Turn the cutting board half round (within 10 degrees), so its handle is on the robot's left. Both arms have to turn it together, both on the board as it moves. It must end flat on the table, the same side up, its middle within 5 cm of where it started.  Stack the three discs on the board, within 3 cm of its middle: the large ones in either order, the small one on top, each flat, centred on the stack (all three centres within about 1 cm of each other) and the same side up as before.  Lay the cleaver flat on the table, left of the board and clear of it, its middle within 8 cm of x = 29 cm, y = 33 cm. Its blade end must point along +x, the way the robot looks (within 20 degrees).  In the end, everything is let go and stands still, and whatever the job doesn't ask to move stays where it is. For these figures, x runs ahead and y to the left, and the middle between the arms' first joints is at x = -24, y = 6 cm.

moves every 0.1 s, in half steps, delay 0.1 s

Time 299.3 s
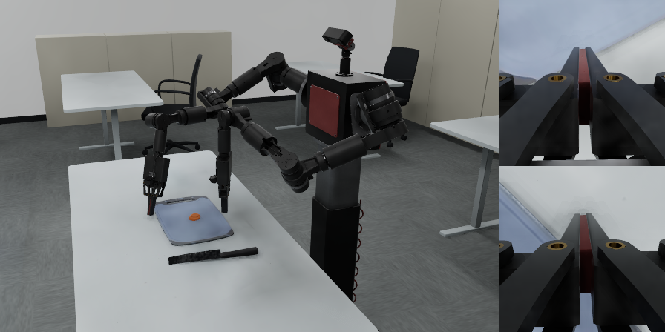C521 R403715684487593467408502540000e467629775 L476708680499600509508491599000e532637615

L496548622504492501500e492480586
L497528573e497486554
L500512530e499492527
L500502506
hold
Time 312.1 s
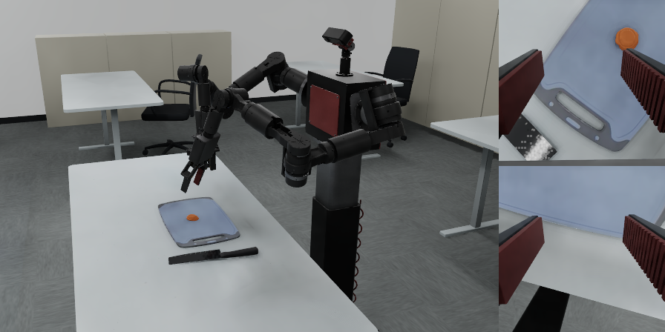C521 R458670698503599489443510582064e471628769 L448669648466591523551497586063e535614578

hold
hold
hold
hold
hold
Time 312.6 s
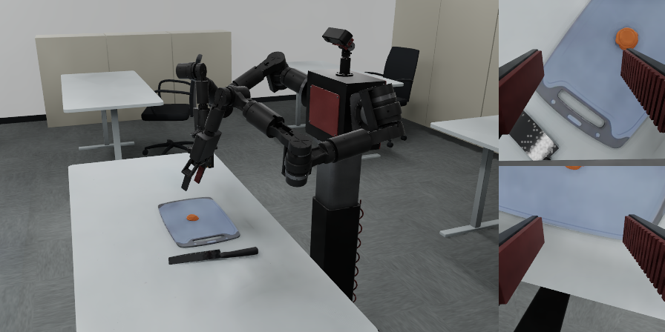C521 R458670698503599490443510582064e470627769 L448669648466591523551497586063e535613577

hold
hold
hold
hold
hold
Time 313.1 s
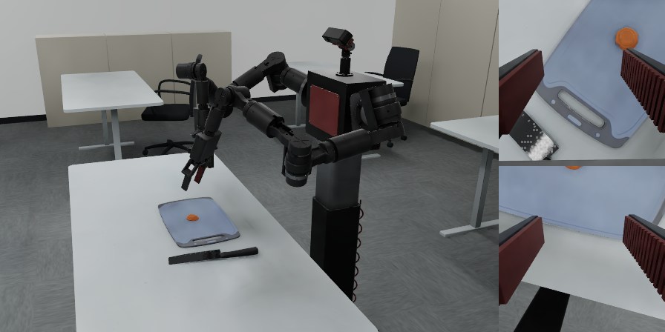C521 R458670698503599490443510582064e470627769 L448669648466591523551497586063e535613577

hold
hold
hold
hold
hold
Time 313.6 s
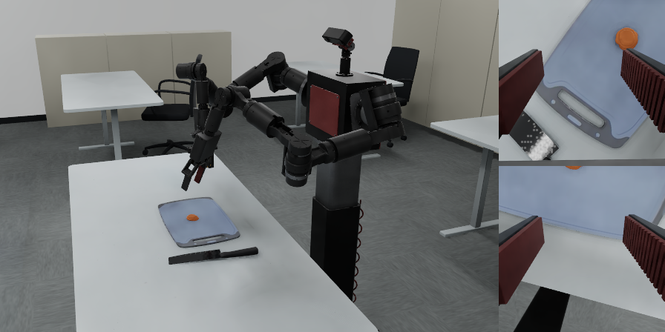C521 R458670698503599490443510582064e470627769 L448669648466591523551497586063e535613577

done
